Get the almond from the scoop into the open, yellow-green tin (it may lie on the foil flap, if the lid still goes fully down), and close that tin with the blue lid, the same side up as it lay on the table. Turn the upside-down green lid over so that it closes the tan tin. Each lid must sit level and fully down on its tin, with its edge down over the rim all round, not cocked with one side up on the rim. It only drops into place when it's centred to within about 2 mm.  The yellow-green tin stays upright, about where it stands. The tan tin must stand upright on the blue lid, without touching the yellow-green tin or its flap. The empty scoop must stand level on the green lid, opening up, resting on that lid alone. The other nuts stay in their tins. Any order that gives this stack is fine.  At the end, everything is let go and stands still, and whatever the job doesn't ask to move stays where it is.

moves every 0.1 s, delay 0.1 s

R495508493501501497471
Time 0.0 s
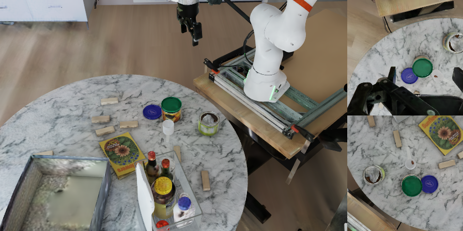C547 R515672510507599507543504410088e624589540

R490517487502501493471
R482530475504502488474
R473539465506503483484
R465546458507505480493
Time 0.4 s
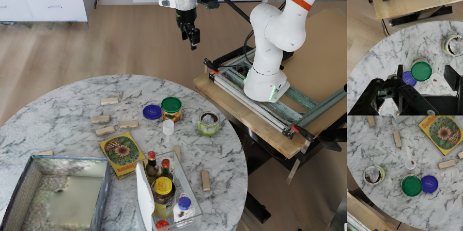C547 R515675509512599509544503410067e621587539

R460551455509505478500
R459553454510505477500
R460553455510505476500
R462551455510506476500
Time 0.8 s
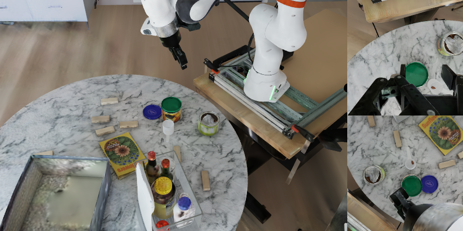C547 R507692496532593515542501409060e591584523

R463549455510506476500
R463549455509506477500
R464549454509505477500
R465550454509505477500
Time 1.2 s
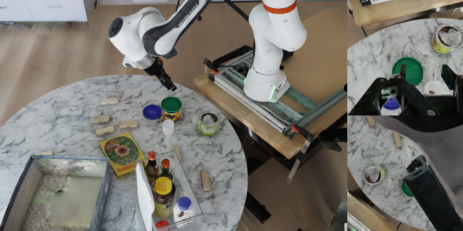C547 R498707485552583521538500407060e563595506

R466552455509505477500
R469554456508505479500
R471556458507505481500
R478547467505504487500
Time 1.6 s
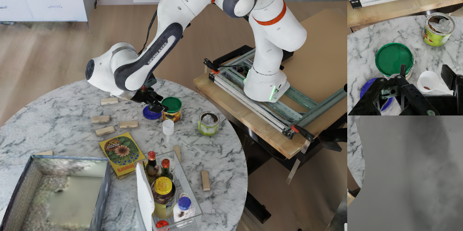C547 R492723473569568526535500406060e541616493

R484536475503504492500
R489520483502503496500
R492506487501503497500
R494495490500503498500
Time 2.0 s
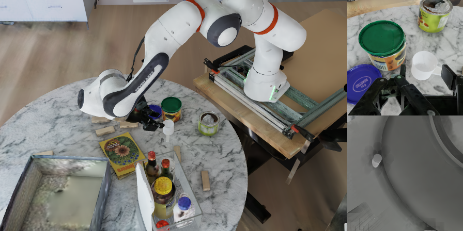C547 R488738468574561528535500406060e531636488

R496492492500504499500
R498492494500504499500
R500493495500504499500
R501493495500503498500
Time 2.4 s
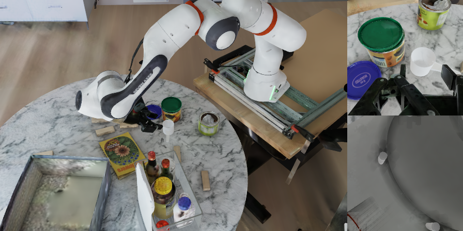C547 R487738466574561528535500406060e531638488

R501494495500503498500
R500495496
R500497497
hold
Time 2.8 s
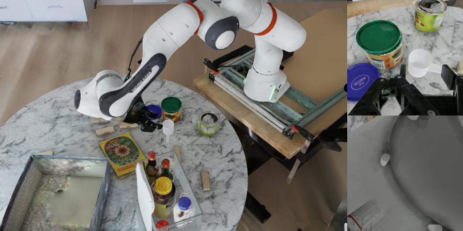C547 R487736465576560526533500405060e530639488

hold
hold
hold
hold
